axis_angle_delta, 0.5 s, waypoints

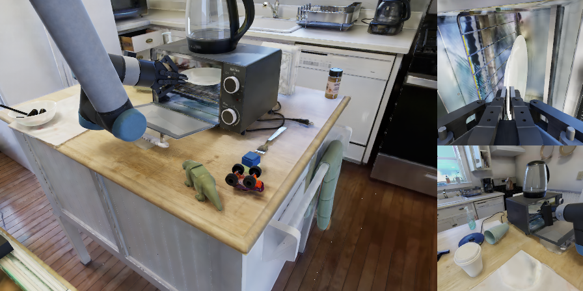R 637 -21 128, 88 -32 -35, 33 -11 94, 3. Camera 2 -557 419, 70 45 -55, 53 -85 -2

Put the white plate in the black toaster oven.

position: 0.6 0.0 -0.4; rotation: 0.52 0.84 0.15 0.5; gripper: 2.1
